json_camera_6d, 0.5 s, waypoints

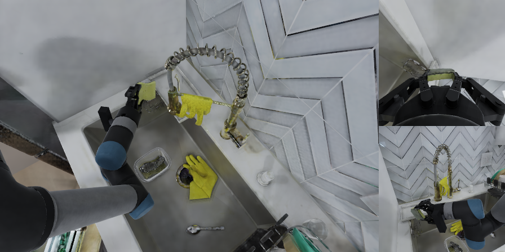R -186 -116 758, 11 -72 69, 4 -69 -72, 58. Camera 727, 0 -45 -89
{"arm": {"position": [-0.186, -0.116, 0.758], "rotation": [-0.993, -0.108, 0.045, 0.042, -0.688, -0.724], "gripper": 0.058}}

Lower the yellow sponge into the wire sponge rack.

{"arm": {"position": [-0.183, -0.092, 0.800], "rotation": [-0.734, -0.454, -0.505, 0.678, -0.439, -0.590], "gripper": 0.018}}
